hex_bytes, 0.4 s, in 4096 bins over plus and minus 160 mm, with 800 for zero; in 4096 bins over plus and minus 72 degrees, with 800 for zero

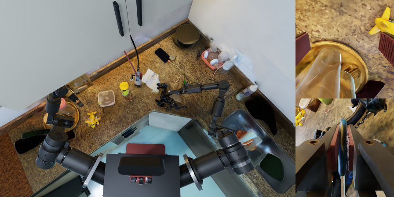R 190 1188 473, -87 49 4, 42 70 58, 9. L -491 1152 383, -2 100 0, 72 2 -70, 86. Camera 1294, 0 94 33, 100 0 0

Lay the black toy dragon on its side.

7FD81280D8057F88068F6800800800800800800000
